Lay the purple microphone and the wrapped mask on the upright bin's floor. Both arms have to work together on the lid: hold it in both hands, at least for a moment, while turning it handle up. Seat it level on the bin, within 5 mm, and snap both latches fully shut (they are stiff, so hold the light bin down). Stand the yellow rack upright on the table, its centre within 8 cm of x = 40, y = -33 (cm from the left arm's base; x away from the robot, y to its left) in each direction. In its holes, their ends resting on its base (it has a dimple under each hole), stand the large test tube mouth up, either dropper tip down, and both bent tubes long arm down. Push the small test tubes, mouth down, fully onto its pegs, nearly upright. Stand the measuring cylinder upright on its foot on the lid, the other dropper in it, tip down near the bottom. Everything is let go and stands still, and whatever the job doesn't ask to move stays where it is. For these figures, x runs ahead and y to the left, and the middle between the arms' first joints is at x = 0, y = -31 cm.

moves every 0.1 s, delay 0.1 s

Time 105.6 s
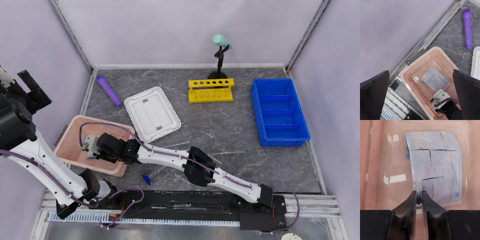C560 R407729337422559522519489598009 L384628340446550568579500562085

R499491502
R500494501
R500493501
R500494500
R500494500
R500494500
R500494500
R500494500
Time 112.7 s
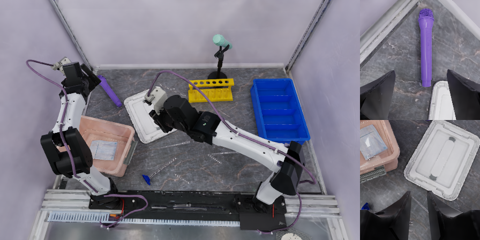C560 R473677354431548553559496580023 L390695411466556575576470557069

R536520508493510492500 L505524527504501496500
R545521510492511491500 L505530532504501495500
R551520512491512491500 L506537533502501495500
R551517511492512492500 L506533532503501495500
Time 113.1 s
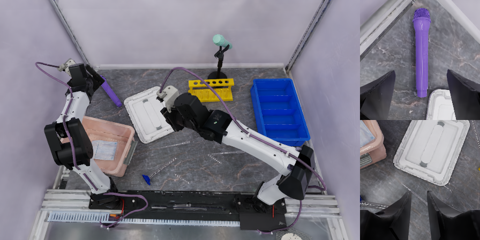C560 R484678355437553557566497575023 L390704418468557576575466557069

R548519509491511492500 L506522531505500496500
R547522507490510492500 L504511530507500496500
R546523507490510492500 L503506530508500497500
R544524506490509492500 L503505527507500497500
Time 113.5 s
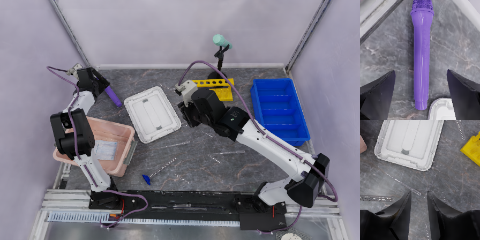C560 R500677359446557562574498567023 L391716425471559575574464557069

R544524504489509492500 L503506525506500497500
R544523504488509492500 L504507523505501497500
R544524505488509493500 L504506521505501498500
R545525505488509493500 L504503518505501498500
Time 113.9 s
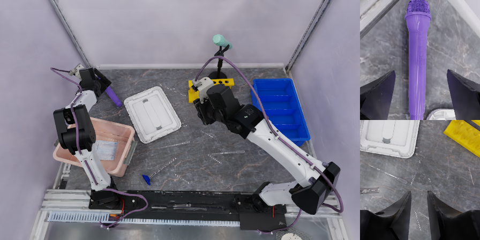C560 R515679361455562564581498558023 L391721430472558576573461557069

R545527504488508493500 L504501515504500499500
R542526503488507493500 L504497514504500499500
R528522501490504494500 L503495512504500499500
R523522500490503494500 L502494510504500499500
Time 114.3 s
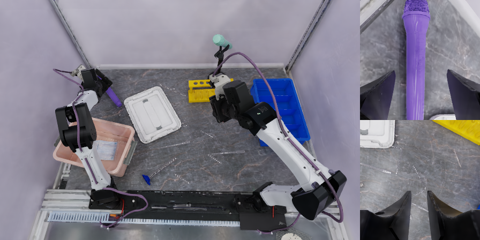C560 R529681364465567565588500548023 L392724432473558577572460556069

R520522500491502494500 L502494509503500500500
R521522501491502495500 L502495508
R521521502491502495500 L501495508
R516519501492501496500 L502496507
